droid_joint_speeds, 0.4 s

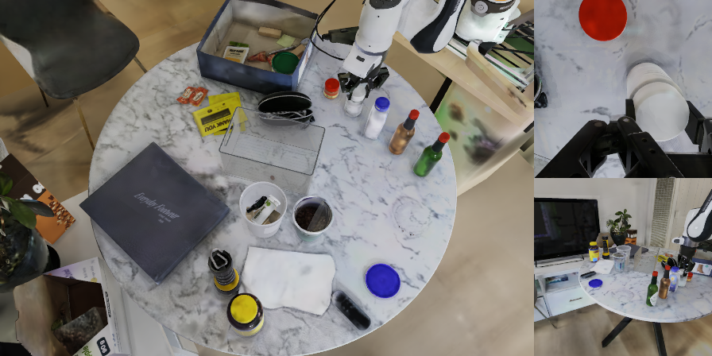R joints -12 19 2 -145 0 166 -67, 438 -77 88, -1 0 -100, -83 55 1, 47. Camera 1135 309 1049, -30 -34 -89, -74 67 0

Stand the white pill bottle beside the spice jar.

[0.00, 0.02, 0.00, 0.00, 0.00, 0.02, 0.00, 0.93]
